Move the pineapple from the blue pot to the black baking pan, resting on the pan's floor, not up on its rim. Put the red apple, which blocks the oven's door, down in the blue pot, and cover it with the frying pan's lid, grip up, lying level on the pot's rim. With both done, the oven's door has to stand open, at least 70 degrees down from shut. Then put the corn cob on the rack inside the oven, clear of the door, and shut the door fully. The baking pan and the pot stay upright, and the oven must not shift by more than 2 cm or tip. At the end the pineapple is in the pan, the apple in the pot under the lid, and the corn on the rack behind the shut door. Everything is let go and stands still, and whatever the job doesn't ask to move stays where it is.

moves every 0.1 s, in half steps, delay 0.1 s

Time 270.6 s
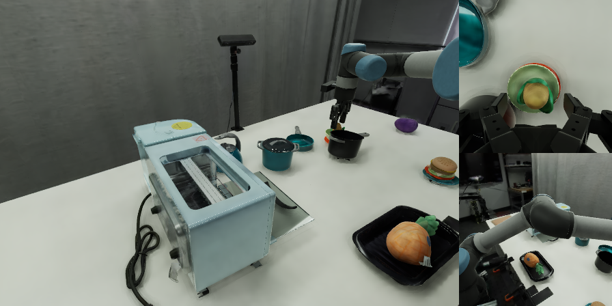C531 R611610486501600500571499570072

R500522500
R500514498
R500508498
R500502500500500500460
R500502500500500500460
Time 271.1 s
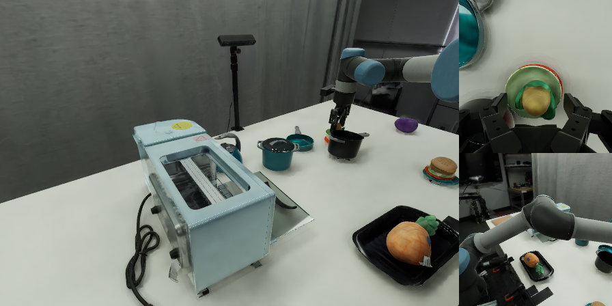C531 R611613486501600500571499570071

R500502500500500500460
R500500500500500500460
R500500500498500500460
R500502500498500500460
R500502500500500500460
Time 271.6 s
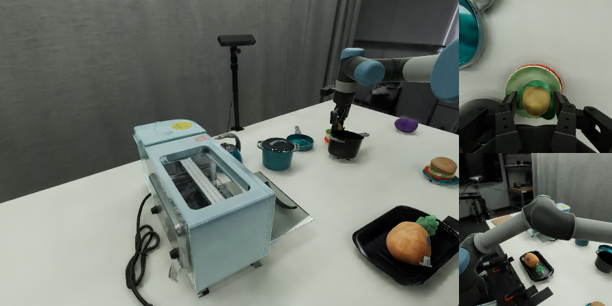C531 R611613486501600500571500570046

hold
R500490498
R500478498
R500466498
R500468502
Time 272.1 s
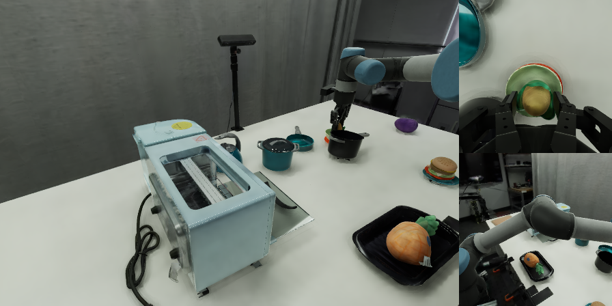C531 R611612486501600500571500570046

R500464504
R500460504
R500452502
R500458502
R500458504
